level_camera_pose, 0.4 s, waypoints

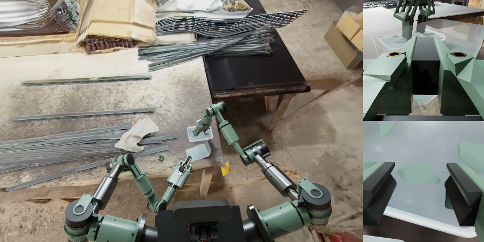R 98 1293 747, -9 98 18, 89 0 45, 44. L 17 1242 534, 46 12 88, 89 -1 -46, 0. Camera 1321, -2 84 55, 100 2 0
R525823437491598518589500545044 L504810383546512588589499454000

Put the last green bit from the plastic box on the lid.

R524818436491598518589500545044 L504811383546514588589500454000
